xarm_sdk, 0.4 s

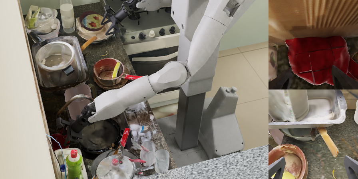R 454 -239 402, 81 0 -59, 0 -100 -1, 89. L 811 268 189, 64 -10 -77, -14 -99 1, 62. Base. Head 0 60. Camera 926 1655 1894, -23 -67 -71, -95 32 0
right.set_servo_cartesian([453.7, -239.0, 401.7, -179.1, -54.1, -0.9])
right.set_gripper_position(844)
left.set_servo_cartesian([810.9, 267.8, 188.8, 179.0, -40.1, -7.5])
left.set_gripper_position(583)
base.move(0.0, 0.0, 0.0)
head.move(0.0, 59.9)

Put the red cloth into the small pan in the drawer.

right.set_servo_cartesian([453.7, -239.0, 401.5, -179.1, -54.0, -0.9])
right.set_gripper_position(842)
left.set_servo_cartesian([811.2, 270.3, 189.2, 179.3, -40.1, -7.5])
left.set_gripper_position(591)
head.move(0.0, 59.8)
